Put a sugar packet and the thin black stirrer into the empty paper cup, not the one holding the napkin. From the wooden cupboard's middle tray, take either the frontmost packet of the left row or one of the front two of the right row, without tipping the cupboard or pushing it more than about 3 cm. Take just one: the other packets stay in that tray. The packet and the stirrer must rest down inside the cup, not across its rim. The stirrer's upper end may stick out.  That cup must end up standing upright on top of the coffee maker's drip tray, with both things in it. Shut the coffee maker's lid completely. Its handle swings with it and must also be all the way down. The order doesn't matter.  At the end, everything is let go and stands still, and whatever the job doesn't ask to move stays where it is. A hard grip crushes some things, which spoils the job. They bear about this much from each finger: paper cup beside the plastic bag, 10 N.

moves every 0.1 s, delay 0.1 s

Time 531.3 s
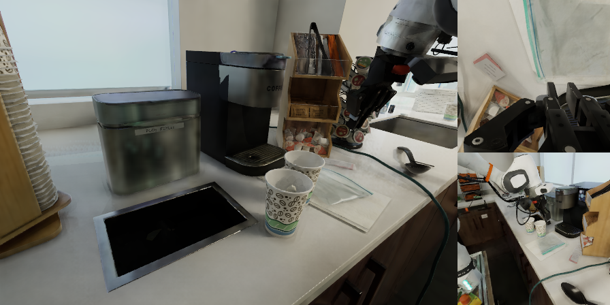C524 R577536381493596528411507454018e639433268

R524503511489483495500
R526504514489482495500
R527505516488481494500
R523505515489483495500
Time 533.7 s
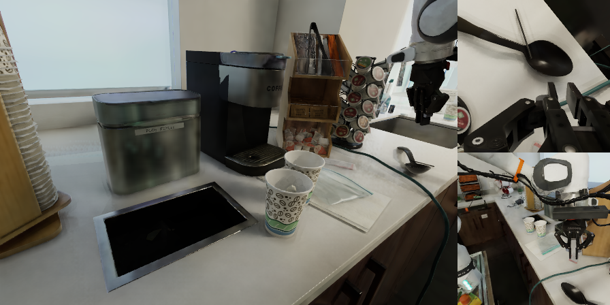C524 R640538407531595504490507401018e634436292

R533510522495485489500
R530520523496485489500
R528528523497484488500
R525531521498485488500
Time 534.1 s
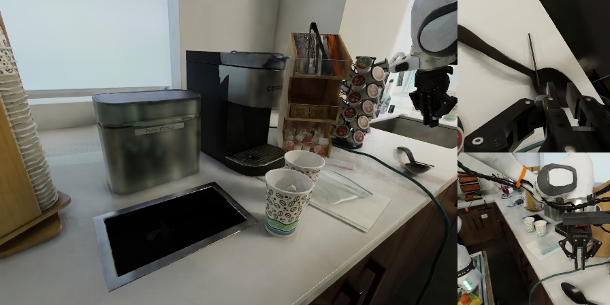C524 R652541412542591505506503400018e633437297

R516535515498488491500
R508534510498491493500
R504530507499494495500
R502525506500496496500
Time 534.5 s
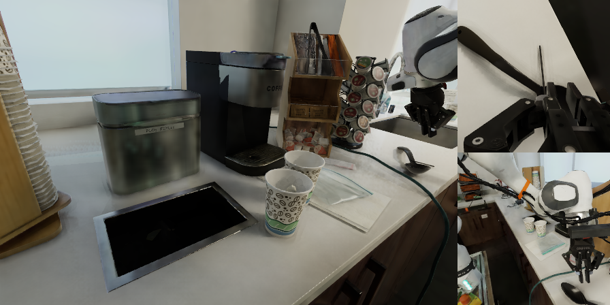C524 R657550415549587509517501401018e631439302

R502521505500497497500
R502517505501498497500
R502515505501499497500
R501514505501499497500
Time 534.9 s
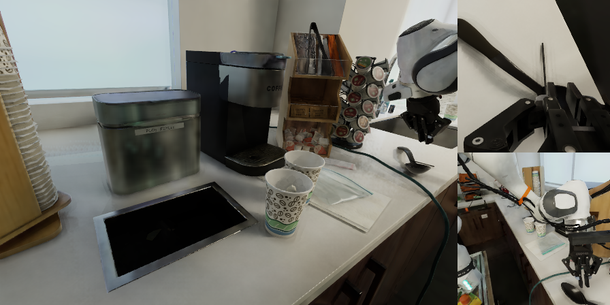C524 R657555415551585510520500402018e630441305

R501515504
R500515504
R500512504
R501509504
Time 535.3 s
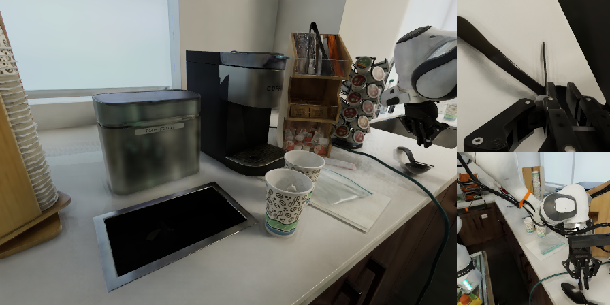C524 R657558415552585511521500402018e630441306

R501506505
R501505505
R501505505
R501505505
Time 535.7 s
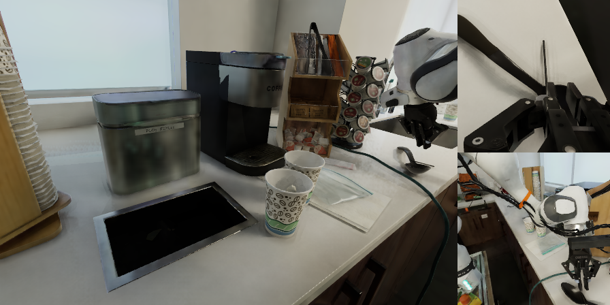C524 R657559415552585511521500402018e629442307

R501504504
R500503503
R499501503
R499499503
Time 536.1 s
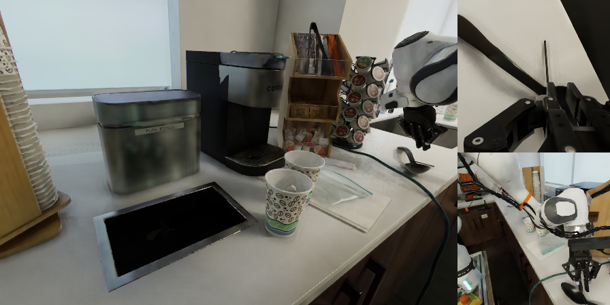C524 R657560416553584511521500402018e629442308

R500498503
R501498502
hold
hold
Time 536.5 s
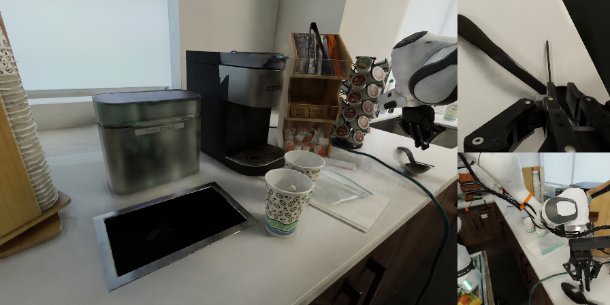C524 R657560417553584512521500402018e628442308

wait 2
R499508500500499499500
R499517500
R498516501
R498519501500499500500
R498518501
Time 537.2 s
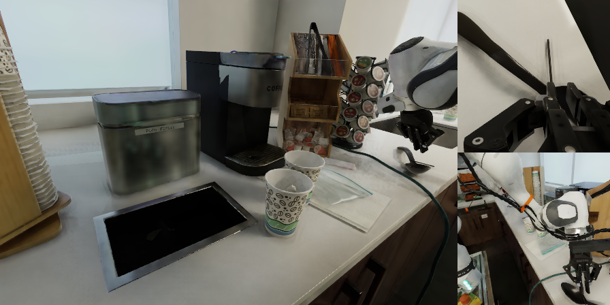C524 R657563417554583512522500402018e627444310

R498517502500498501500
R499515502
R499513501
R500511501
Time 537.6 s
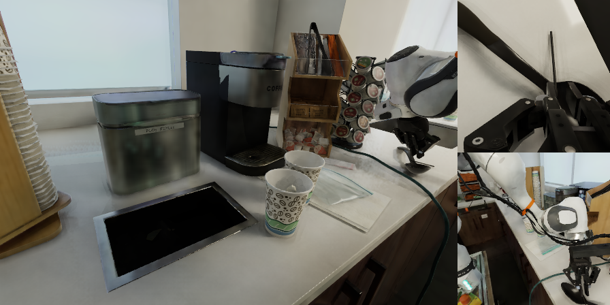C524 R656568417554584512523499403018e626445313

R501508501
R501508501
R501509501
R501508501
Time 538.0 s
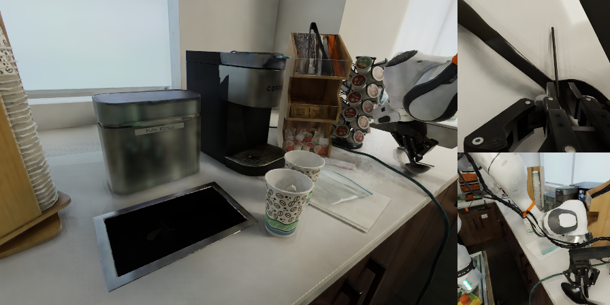C524 R656571417554584512524499403018e626446314

R501506501
R501504501
R501502501
hold
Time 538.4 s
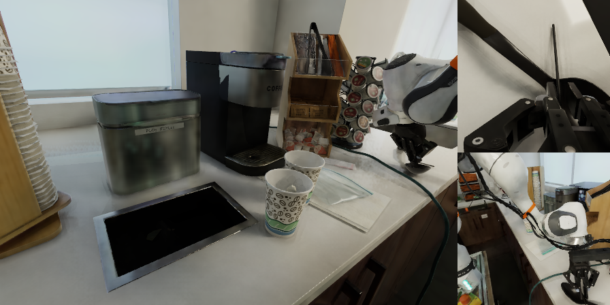C524 R656572417554584512524499403018e625447315

hold
hold
hold
hold
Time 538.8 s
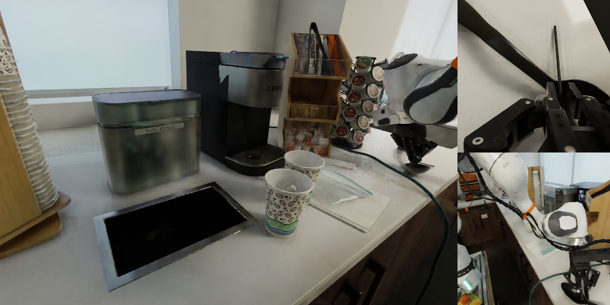C524 R657572418553584513524500403018e626447315

R498501498
R498501498
R498502498
R499503498
R500503498
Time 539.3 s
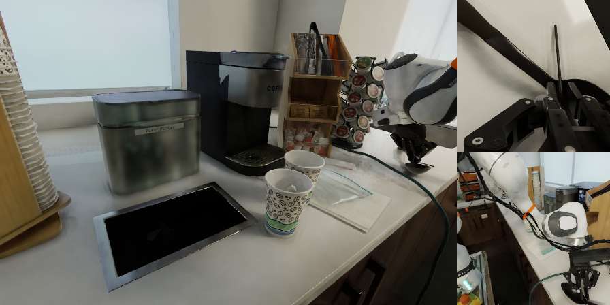C524 R657573418553584513524500403018e626447315

R500502499
hold
hold
R500500500500500500482
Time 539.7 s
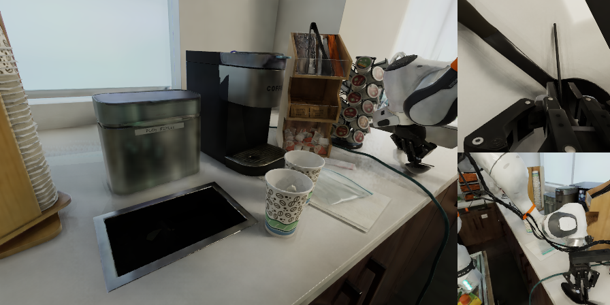C524 R657573417553584513524500403018e626447315

R500500500500500500482
R500500500500500500484
R500500500500500500494
hold
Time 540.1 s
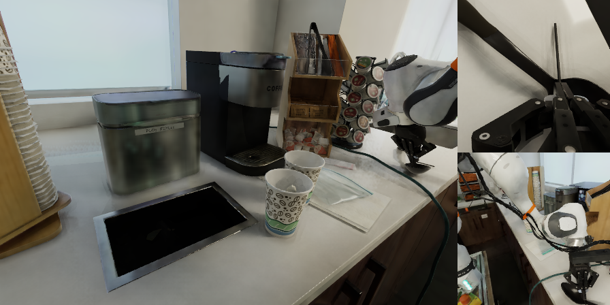C524 R656573417553584513524500403002e626447315

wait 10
R500488500
R500476500
R500457499
R501440498
R498425495
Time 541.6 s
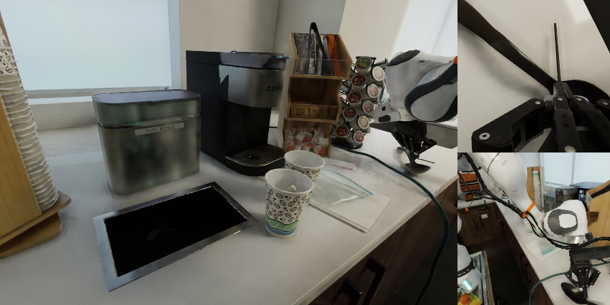C524 R656568419553584514523502403002e627445313

R494417492498500501498
R475423483496500505498
R458433474495501509498
R449453470494501511498
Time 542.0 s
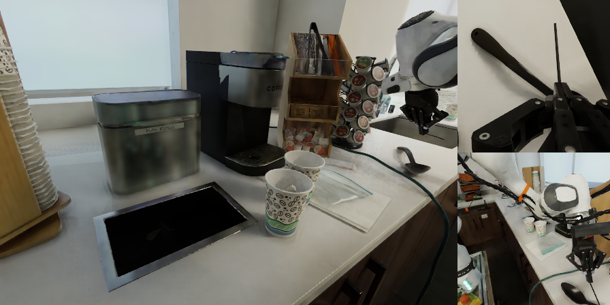C524 R654547419552584515523504403002e631440302

R447469469494501512498
R450481470494500511498
R464490475494500509498
R464493474494500509498
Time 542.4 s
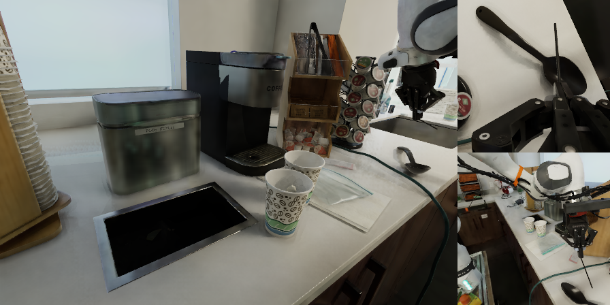C524 R640536413543589514521505402002e632436294

R461494472493500510498
R455492470493500511498
R462492473494499509498
R461492472494499510498
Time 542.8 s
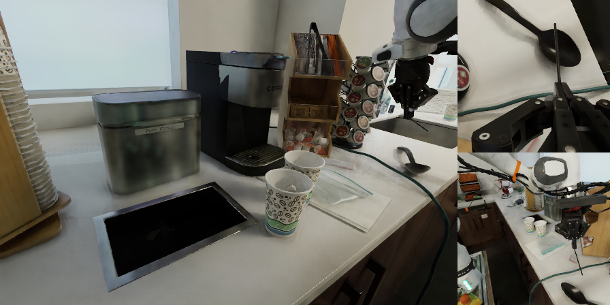C524 R631535409537592511519505402002e633435291

R459492471494500510498
R455492469494500511498
R462492472495500509498
R461492471495500510498
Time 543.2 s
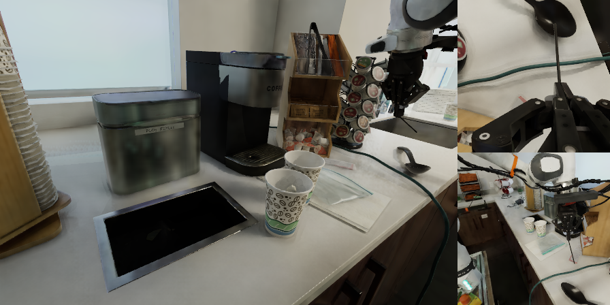C524 R618533404528595510519504402002e633435288

R459492470495501511498
R454492468495502512498
R462492472495501509498
R461492471495501509498
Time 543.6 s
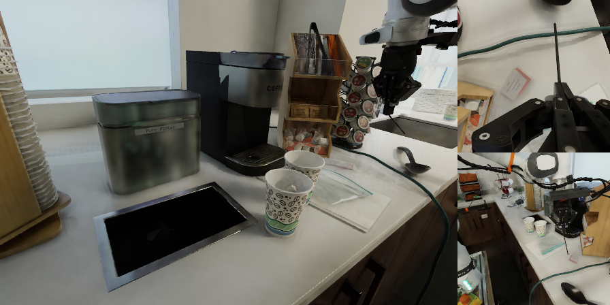C524 R607531399519598508518505402002e634434285

R459492470495501510498
R454492468494502511498
R462492471495501509498
R462492471495501509498
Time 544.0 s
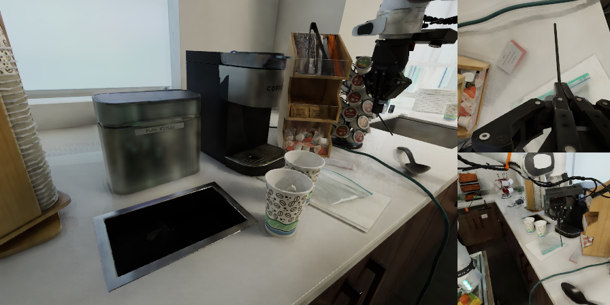C524 R595529394511599507516505401002e634434283

R459492470495501510498
R454491469494501512498
R462492473495501510498
R461492473495501510498
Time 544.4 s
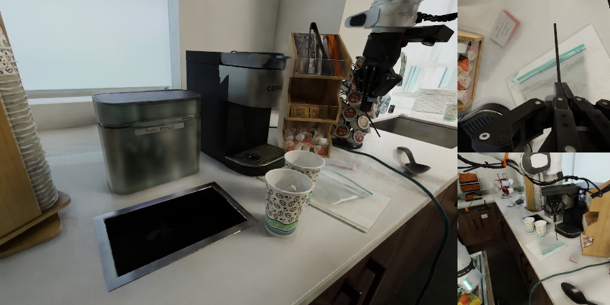C524 R586528390504600505515505401002e634433281

R459492472495501510498
R454491470495501511498
R461492474496500510498
R460492475497500510498
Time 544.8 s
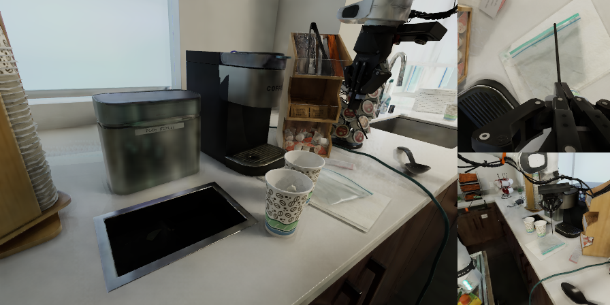C524 R573526384495600502513503401002e634433280

R458491475497500511498
R453491474497501512498
R460492477497501511498
R459492476497501511498
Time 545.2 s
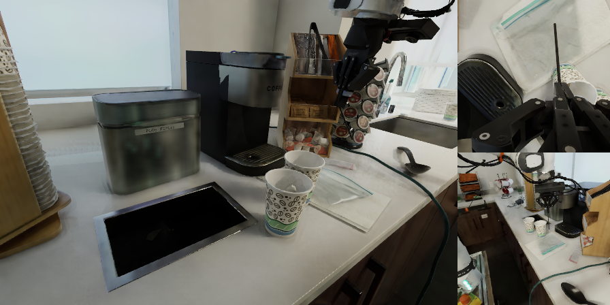C524 R562524379487599501511502401002e634433279

R458492475497500511498
R455491474497500512498
R461492477497500510498
R465493478497500509498
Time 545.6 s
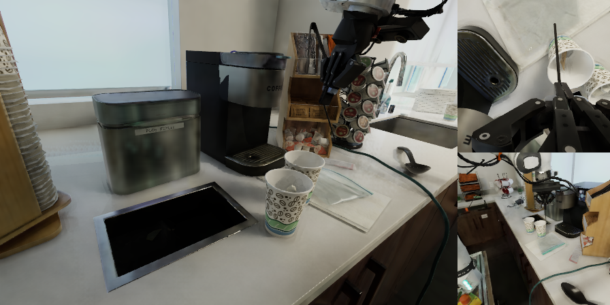C524 R552522375479598500510502401002e633433279

R469493480497500509498
R471494482498500508498
R474494483498500508498
R478495484498500507498
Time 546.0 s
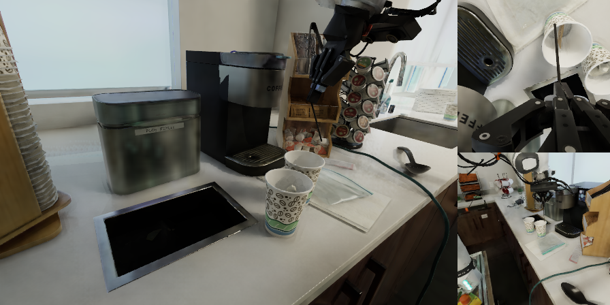C524 R543521371472596499509502400002e633433278

R481496485497500506498
R483496486498500505498
R484496487498500505498
R483496487498499505498
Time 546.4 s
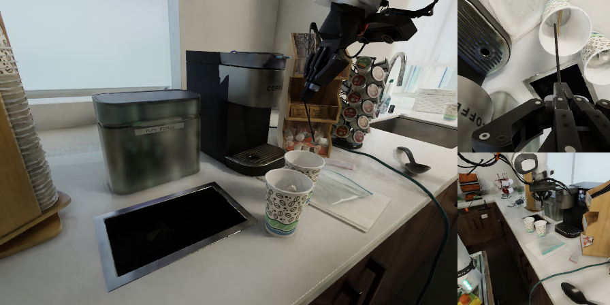C524 R539520369469595499509502400002e633433278

R484496487498499505498
R486496488498499505498
R488497489498499504498
R491497490498499503498
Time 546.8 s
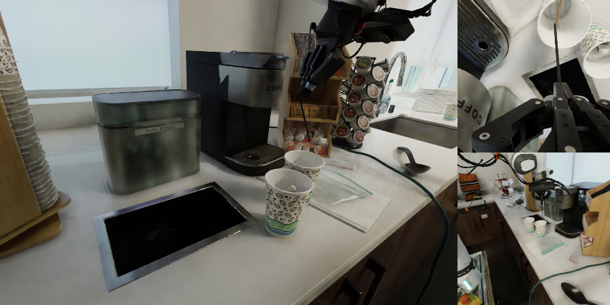C524 R537520368467594499508502400002e633433278

R492498490498499503498
R492498491498499503498
R492498491498499503498
R494498492498499502498
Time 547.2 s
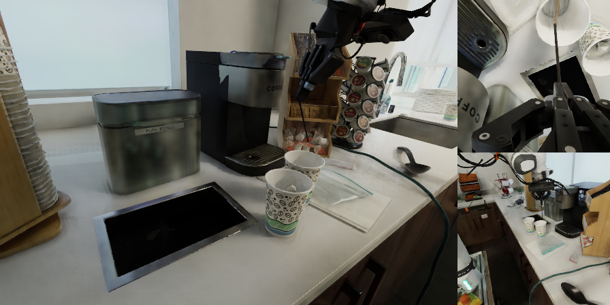C524 R536520367467594498508501400002e633433278

R497498495
R500499498
R502499499
R502499500
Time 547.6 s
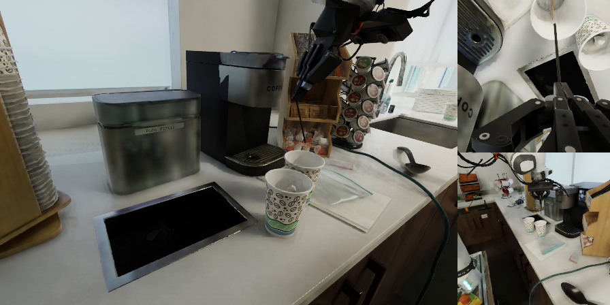C524 R534519366465594497508500400002e633433278

hold
hold
hold
hold
R503515499
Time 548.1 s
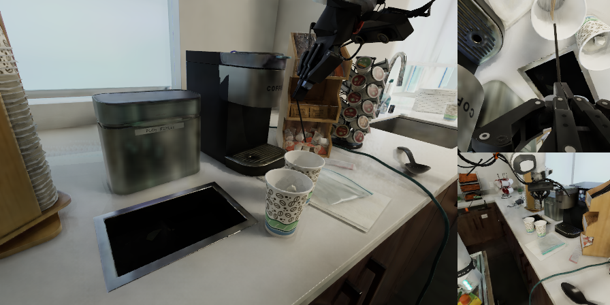C524 R534519366465594497508500400002e633433278

R504530500
R506543502
R505550506
R502538507
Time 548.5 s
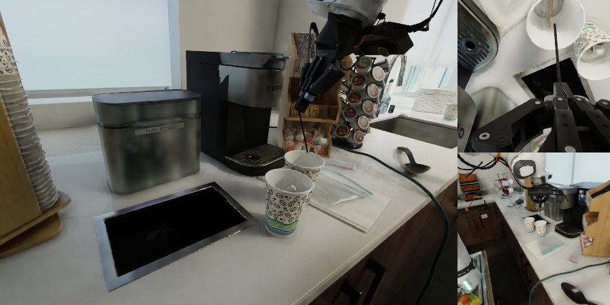C524 R536526365465594495509499400002e632433278

R500536507
R499533507
R498528507
R498527506
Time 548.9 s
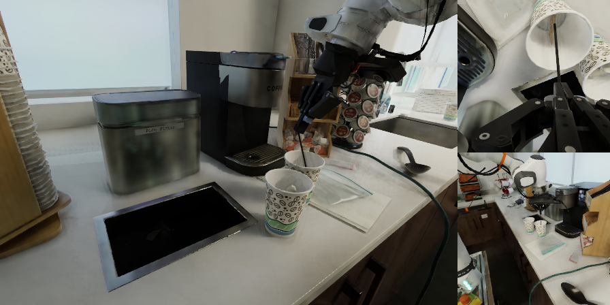C524 R538537365465594495509498400002e630434281

R498525506
R498522506
R498518506
R497515506
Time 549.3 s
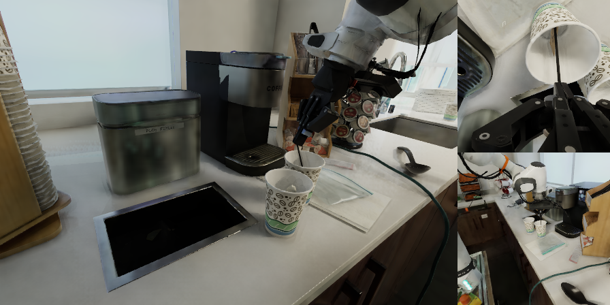C524 R538543365465594495509498400002e628434283

R497513506
R497513506
R497513506
R497514506
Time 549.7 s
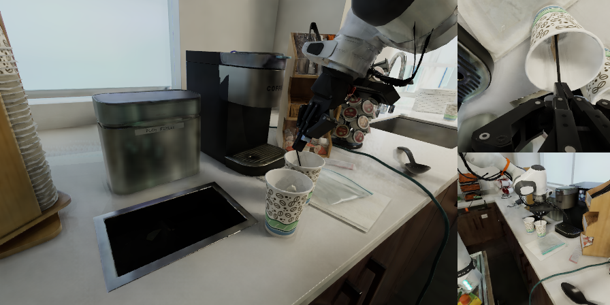C524 R539547365465594495509498400002e627434284

R497513506
R497510506
R497507506
R496505506502501501514
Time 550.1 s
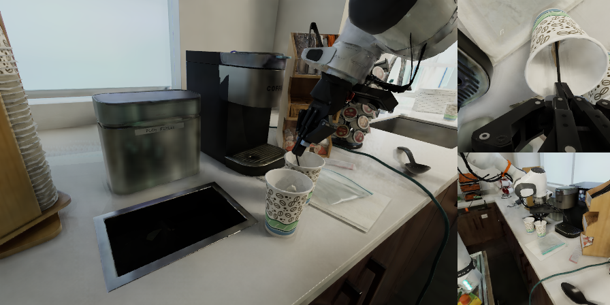C524 R539549365465594495509498400002e626435285

R496504506502501501510
R497504505501500500508
R498503503
R498501503
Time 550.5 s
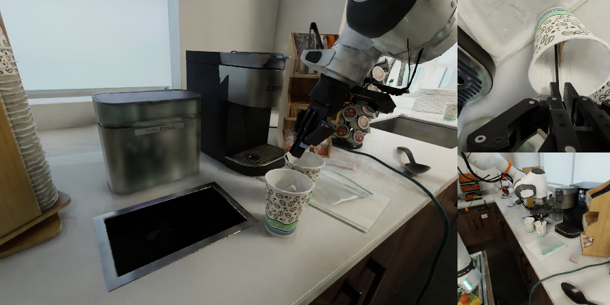C524 R538550366465593496509500400012e625435285

R498499503
R498498502
R498498502
hold
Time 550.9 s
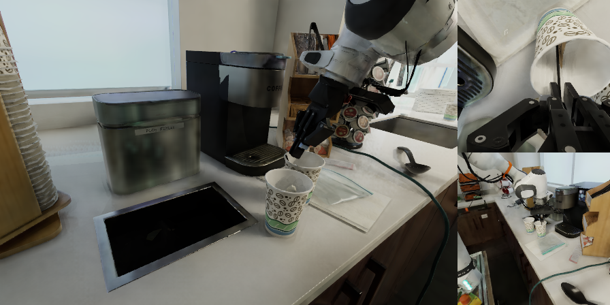C524 R538550366465593497509500400012e625435286

hold
hold
hold
hold
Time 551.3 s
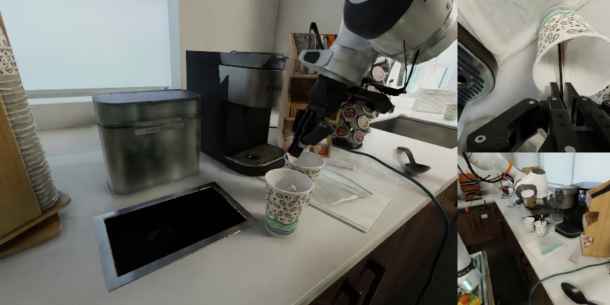C524 R538550367465593497509500400012e625435286

hold
hold
hold
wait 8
R503487499500501501540
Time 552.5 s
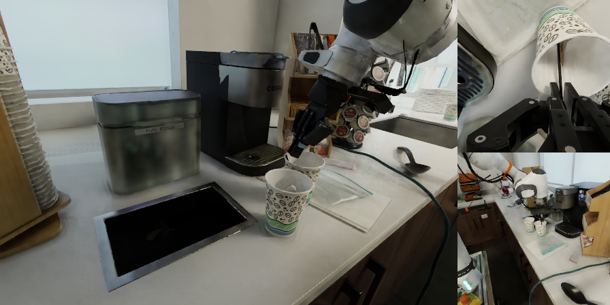C524 R538550367465593496509500400012e625435286

R506474499500501502540
R514473497500502504540
R521476496500502505540
R525484494500503506540
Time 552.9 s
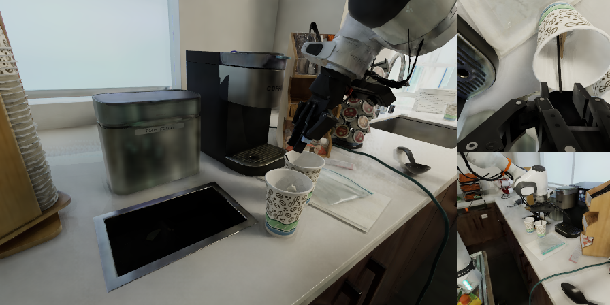C524 R538545367463593496509500400036e627434284

R525492491500502506540
R521496490500502506539
R518497490500502505530
R515497492500502505521
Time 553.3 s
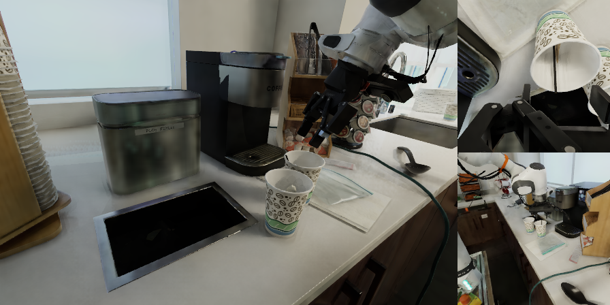C524 R544542367459591497507500400071e632433281

R514496493500502505513
R514496494501502505500
R514497495501501505500
R511498495501501504500
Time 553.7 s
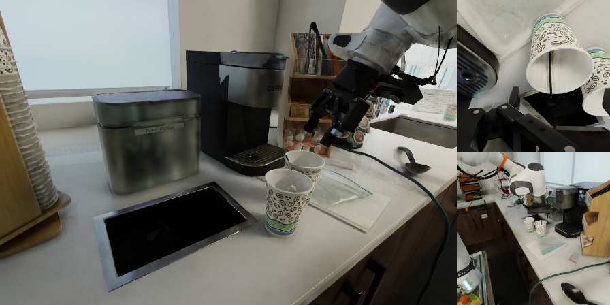C524 R546542366456590496506499400088e634433279

R509498496501501503500
R506499496
R505499497
R505500497
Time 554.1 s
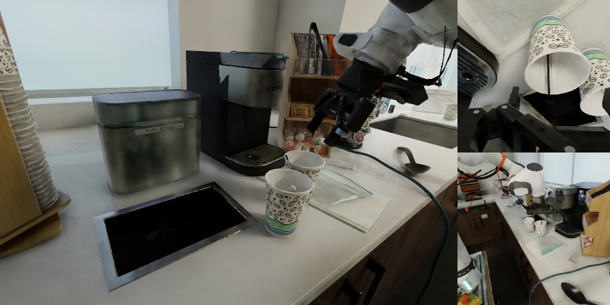C524 R548541365455589496506499400088e636433278

R505500497
R504500498
R503499499
hold
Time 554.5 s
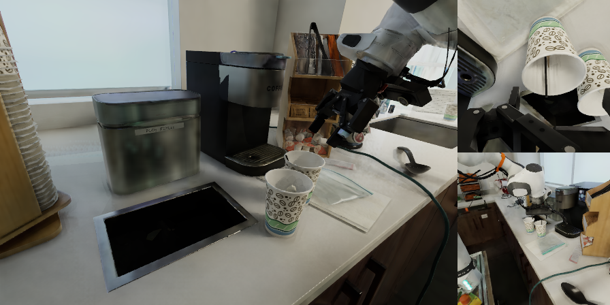C524 R549541364454589496506499400088e637433277

hold
R499501501
R498501501
R499501501
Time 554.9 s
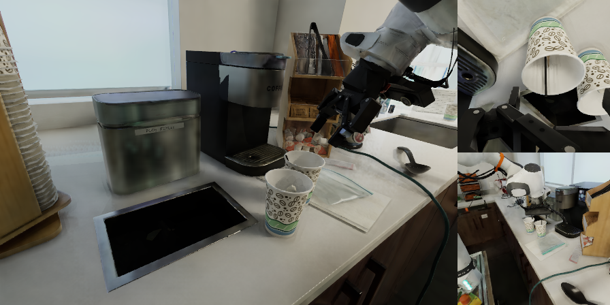C524 R549541364453588497506500400088e638433276

hold
hold
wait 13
R502508501500501508500
R505516501499502517500
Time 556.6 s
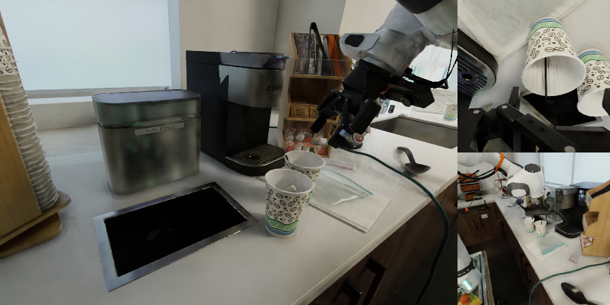C524 R549541364453588498505500400088e637433276

R510526500499503523500
R514531498500503524500
R513534497501502524500
R508534495501502525500
